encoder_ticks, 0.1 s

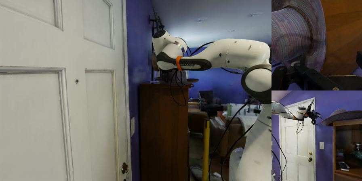R joints 1 -19 -22 -96 -50 101 -18, 391 401 62, 74 6 -67, -67 8 -74, 88. Camera -619 115 106, 87 47 -13, 47 -88 -3
2062,1831,1799,951,1474,3198,1847,88

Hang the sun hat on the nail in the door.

2060,1840,1800,966,1464,3185,1839,88
